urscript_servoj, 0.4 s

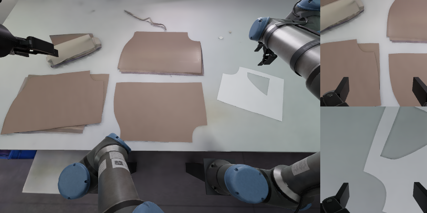R joints -99 -112 -93 -60 88 79, 609 -544 138, 9 -4 -100, -100 -1 -9, 87. L joints -44 -54 -110 -85 69 41, 376 364 423, 49 -1 -87, 0 -100 0, 88. Camera 72 -9 746, 37 2 -93, 1 -100 -1
servoj([-1.7338, -1.9617, -1.6162, -1.0410, 1.5380, 1.3824]) # right
rq_move(2) # right
servoj([-0.7749, -0.9417, -1.9155, -1.4853, 1.2129, 0.7168]) # left
rq_move(0) # left

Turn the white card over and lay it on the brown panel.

servoj([-1.8386, -2.1863, -1.5442, -0.9778, 1.5666, 1.6254]) # right
rq_move(0) # right
